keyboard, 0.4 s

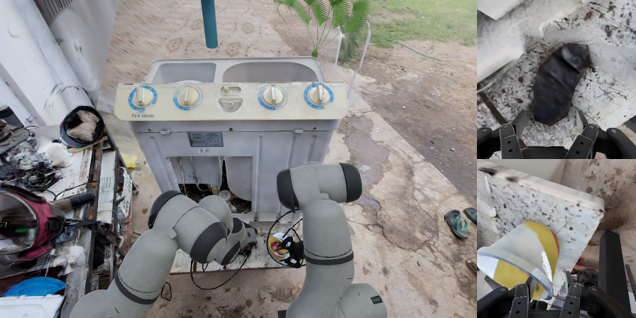R 174 1177 434, -63 77 12, 21 31 -93, 45. L -28 1222 467, 5 100 8, 84 0 -54, 75. Camera 1236, -2 74 67, 100 2 0

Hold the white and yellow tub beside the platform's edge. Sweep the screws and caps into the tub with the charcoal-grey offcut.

R> r17 i1 e1 l3 x1 L> a4 r14
